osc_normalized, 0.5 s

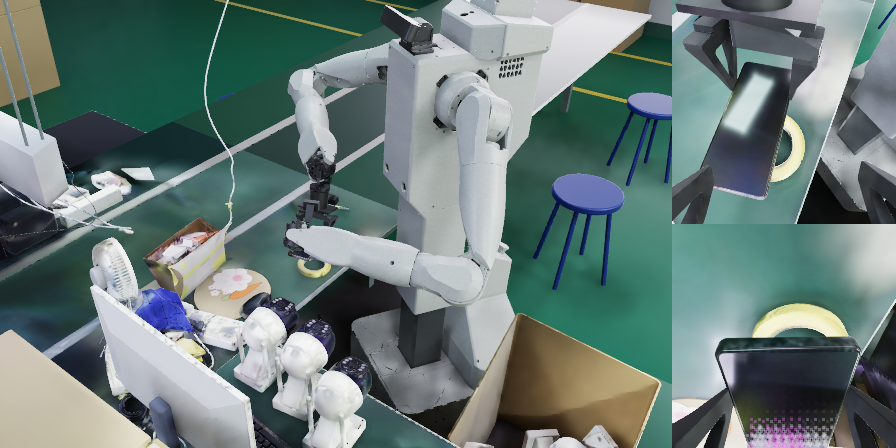R 369 -61 100, 17 17 -97, -69 73 1, 70. L 411 52 166, -44 -67 -60, -84 54 1, 89. Camera 888 1561 1298, -28 -78 -56, -94 34 0

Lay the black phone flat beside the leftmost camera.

[-0.084, 0.036, 0.029, -0.001, 0.009, 0.244, 0.35, 0.000, 0.010, -0.002, 0.003, -0.002, 0.007, -0.98]
